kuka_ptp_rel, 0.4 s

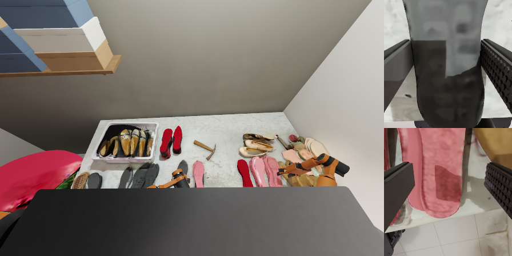R joints 105 -70 -53 -64 8 85 -31, 328 -630 102, 6 0 -100, -18 -98 -1, 62. L joints -87 -102 150 -71 14 77 -64, 298 74 48, 11 1 -99, 1 -100 0, 57. Torso joints 162. Base. Camera 56 2 1016, 60 -1 -80, -1 -100 0

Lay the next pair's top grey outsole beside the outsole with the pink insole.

R: PTP_REL {A1 -0.72, A2 -0.75, A3 0.48, A4 1.34, A5 0.29, A6 -2.96, A7 -0.07}
R: GRIP(66.9)
L: PTP_REL {A1 -0.25, A2 -1.02, A3 0.00, A4 2.86, A5 0.34, A6 -1.67, A7 -0.97}
L: GRIP(50.7)
